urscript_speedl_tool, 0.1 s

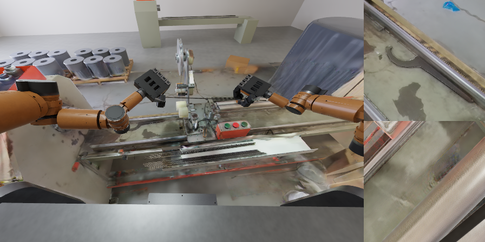R 373 548 665, -16 97 16, 16 19 -97, 5, tips -97 -84 138, -79 -90 137, -53 -100 129, -37 -90 42, -19 -109 34. L -129 473 605, -17 93 32, 1 -33 94, 5, tips -97 84 139, -79 90 137, -51 99 131, -37 90 43, -18 109 36. Base. Head 0 50. Camera 853, 0 76 65, 100 0 0

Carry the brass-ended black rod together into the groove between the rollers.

speedl(in_tool([0.061, -0.098, 0.040, 0.08, -0.08, 0.07]), a=5) # right
rq_move(247) # right
set_thumb([0.000, 0.000, 0.000]) # right
set_index([0.000, 0.000, 0.000]) # right
set_middle([0.000, 0.000, 0.000]) # right
set_ring([0.000, 0.000, 0.000]) # right
set_little([0.000, 0.000, 0.000]) # right
speedl(in_tool([-0.044, 0.114, 0.000, -0.02, 0.16, 0.04]), a=5) # left
rq_move(247) # left
set_thumb([0.000, 0.000, 0.000]) # left
set_index([0.000, 0.000, 0.000]) # left
set_middle([0.000, 0.000, 0.000]) # left
set_ring([0.000, 0.000, 0.000]) # left
set_little([0.000, 0.000, 0.000]) # left
set_base([0.000, 0.000, 0.00])
set_head([0.00, 0.00])
